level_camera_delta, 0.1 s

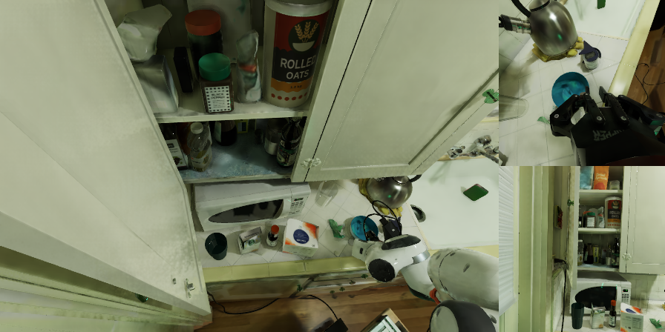R 545 1005 312, 46 75 48, 50 23 -83, 30. Camera 1088, 1 82 57, 100 -1 0

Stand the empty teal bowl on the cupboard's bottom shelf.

R504504508500500499499
